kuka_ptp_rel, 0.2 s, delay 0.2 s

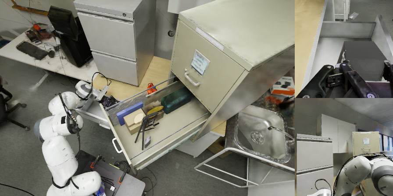R joints 43 38 -11 -95 -42 95 -43, 564 143 34, 4 -85 -53, -100 -5 0, 53. Camera 109 -350 1113, 51 24 -83, 42 -91 0

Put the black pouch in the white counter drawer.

PTP_REL {A1 -0.33, A2 2.53, A3 0.19, A4 0.51, A5 0.17, A6 1.51, A7 1.26}
GRIP(14.8)
